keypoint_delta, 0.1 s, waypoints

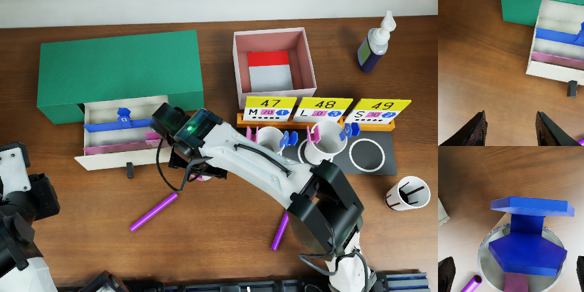R -32 817 266, 0 99 13, 98 3 -20, 87. L -330 656 173, -20 78 60, 95 -1 33, 36. Camera 897, 1 93 36, 100 -1 0

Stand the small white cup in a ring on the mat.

R500521503501503497510497496 L500500500505501500496501499
